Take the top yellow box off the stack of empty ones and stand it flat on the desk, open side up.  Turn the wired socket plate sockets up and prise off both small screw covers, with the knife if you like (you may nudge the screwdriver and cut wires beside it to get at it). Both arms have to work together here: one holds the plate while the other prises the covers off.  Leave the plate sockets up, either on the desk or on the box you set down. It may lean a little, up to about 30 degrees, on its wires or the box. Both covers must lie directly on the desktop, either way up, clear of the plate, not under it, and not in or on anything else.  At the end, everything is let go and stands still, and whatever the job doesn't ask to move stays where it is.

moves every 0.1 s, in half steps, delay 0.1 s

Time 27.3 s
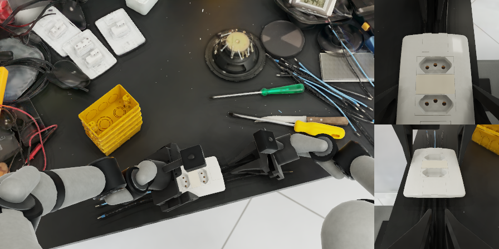C566 R523779349409535478476500597015e592704300 L502779343562577516525500403079e441671294

R481500485
R479502486
R480502489
R485502494
R483500494
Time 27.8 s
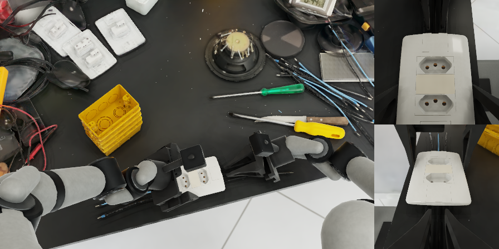C566 R520779347409534476474500597015e591705300 L502779343562577516525500403079e441671294

R486498496
R490496497
R492494498
R492494498
R492494498
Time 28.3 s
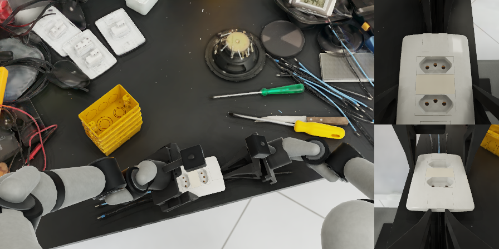C566 R518779346409534476475500597015e592704299 L502779343562577516525500403079e441671294

R490492497
R488490497
R488488497
R488486497
R486486498
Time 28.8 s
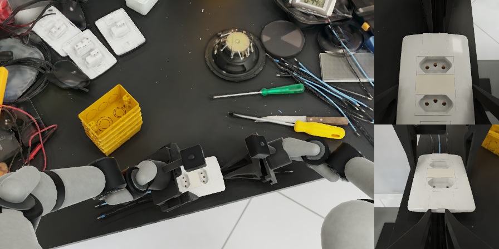C566 R519778346410535476475500597015e593703299 L502779343562577516525500403079e441671294

R486486498
R486484498
R485480500
R485478500
R485482502
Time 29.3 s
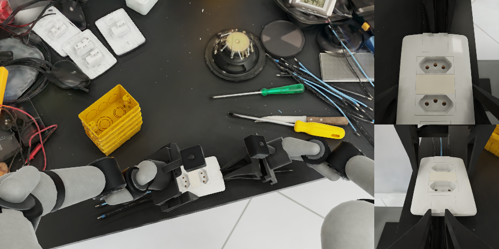C566 R518776345410536475474501597015e594702300 L502779343562577516525500403079e441671294

R487486503
R489490503
R489490503
R489490503
R489490503
R489490503
R491492502
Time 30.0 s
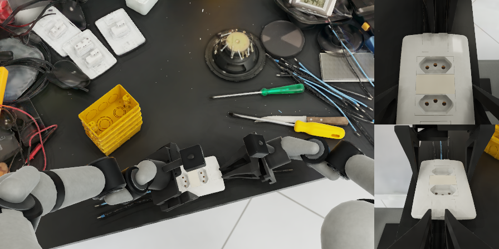C566 R517775345410535475474501597015e594701300 L502779343562577516525500403079e441671294

hold
R508504502
R508504502
R504504499
R504502501
R502502501
hold
R514502504
R525502507
R530504506
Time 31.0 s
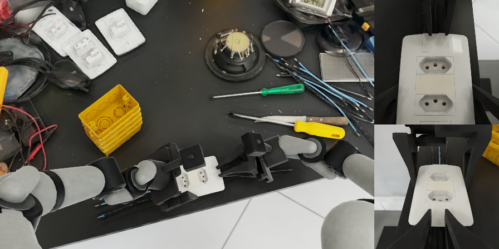C566 R516774346409534476475500597015e594701300 L502779343562577516525500403079e441671294

R528506505
R518518501
R509528496
R491524487
R479518484
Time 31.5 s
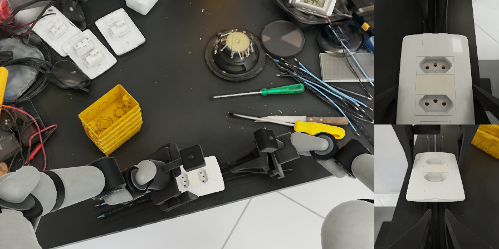C566 R522777349409534478476500597015e593703300 L502779343562577516525500403079e441671294

R481510487
R486506490
R488504491
R487504488
R488500491
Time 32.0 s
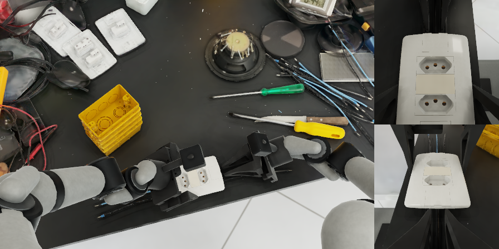C566 R518779347409534477475500597015e591704300 L502779343562577516525500403079e441671294

R491500494
R493498494
R492496492
R492496490
R492494492
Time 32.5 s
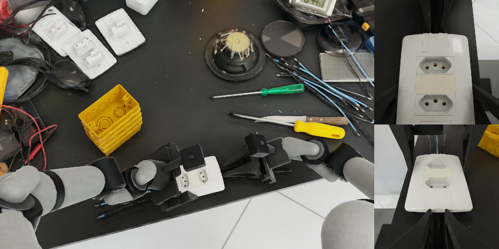C566 R518778347409534477476500597015e592704300 L502779343562577516525500403079e441671294

R490492491
R489492493
R489490493
R487490493
R487488493
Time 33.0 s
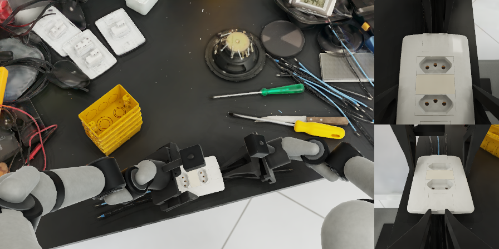C566 R518778346409535477475500597015e593703300 L502779343562577516525500403079e441671294

R487486493
R485484494
R486482496
R488484497
R488488497
